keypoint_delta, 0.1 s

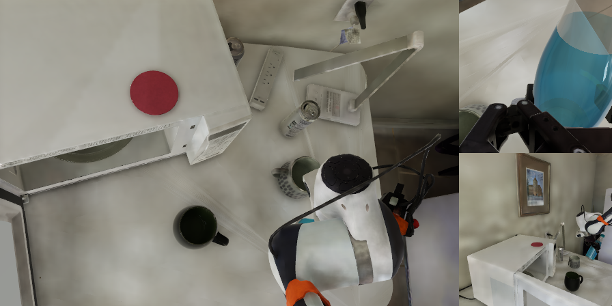R 409 761 27, 41 88 -23, -47 -1 -88, 66. Camera 982, 22 94 26, 97 -23 0

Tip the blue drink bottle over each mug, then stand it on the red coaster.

R445479498424522499467524568
